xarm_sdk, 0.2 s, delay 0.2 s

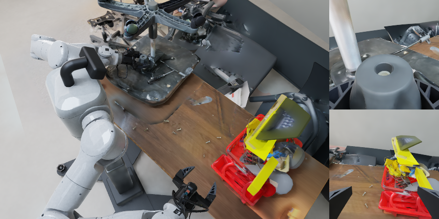R 258 -420 331, 89 36 -29, 38 -92 2, 90. L 410 369 140, 90 -25 -37, -27 -96 -1, 61. Camera 6 -584 1216, 26 47 -84, 88 -48 0
right.set_servo_cartesian([257.5, -419.7, 331.1, 175.6, -72.9, 26.7])
right.set_gripper_position(848)
left.set_servo_cartesian([409.8, 368.6, 139.9, -178.6, -68.3, -17.0])
left.set_gripper_position(578)

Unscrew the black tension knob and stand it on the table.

right.set_gripper_position(846)
left.set_servo_cartesian([408.9, 368.1, 139.9, -179.6, -68.1, 2.1])
left.set_gripper_position(554)
